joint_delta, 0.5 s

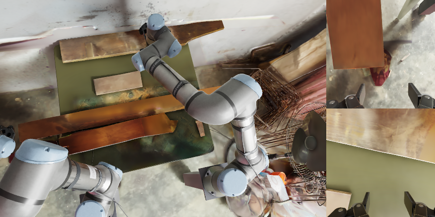R joints -64 -132 -71 -67 90 12, 733 -97 79, 1 0 -100, 24 -97 0, 60. L joints -32 -109 -115 -46 90 148, 387 674 43, 0 0 -100, -100 0 0, 73. Camera 120 86 1239, 25 -15 -96, -20 -97 10

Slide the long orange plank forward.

R537534410552502136499 L500500500500500500499
